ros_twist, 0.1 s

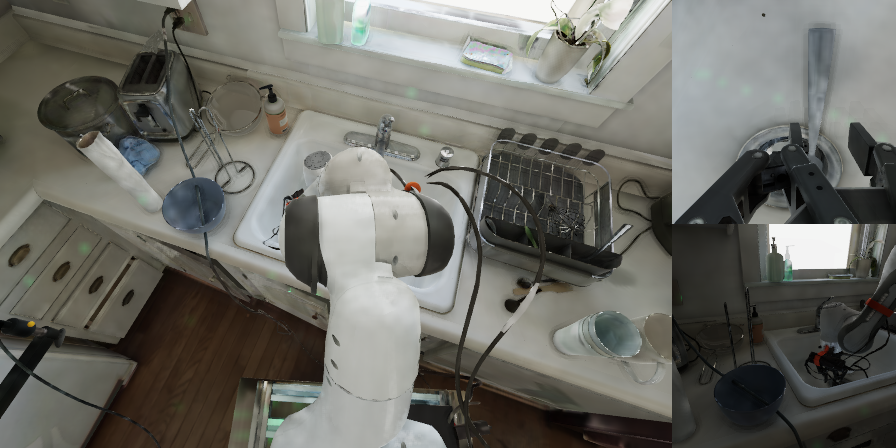R 572 68 -133, -2 -10 -99, 95 32 -6, 40. Camera 97 35 815, 45 2 -89, 4 -100 0

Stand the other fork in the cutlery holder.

twist: {linear: {x: 0.001, y: -0.001, z: -0.011}, angular: {x: 0.00, y: 0.00, z: 0.00}}
gripper: {position: 0.040}
